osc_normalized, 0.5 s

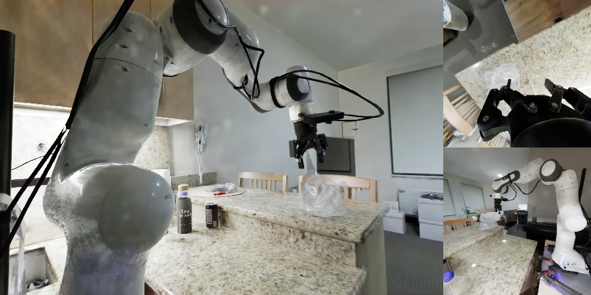R 665 -45 325, 16 -7 -99, -88 43 -17, 88. Camera -103 -344 381, 72 69 3, 69 -72 -3

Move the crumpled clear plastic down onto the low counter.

[0.339, -0.070, -0.023, -0.030, -0.097, 0.230, -1.00]
